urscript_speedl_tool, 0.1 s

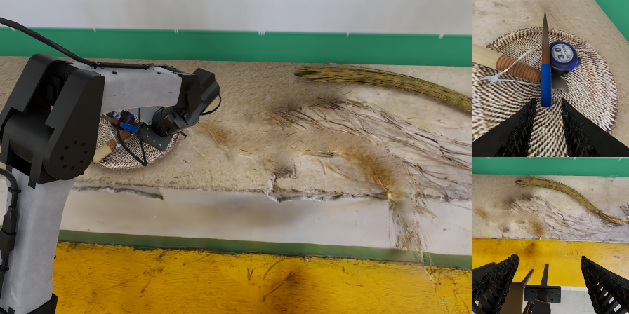R 368 302 295, 2 87 49, 100 1 -7, 94. L -227 595 502, -63 70 34, 35 -13 93, 38. Camera 622, -2 81 58, 100 3 0

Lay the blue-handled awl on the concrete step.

speedl(in_tool([0.000, 0.000, 0.000, 0.00, 0.00, 0.00]), a=5) # right
rq_move(0) # right
speedl(in_tool([0.000, 0.000, 0.000, 0.00, 0.00, 0.00]), a=5) # left
rq_move(152) # left
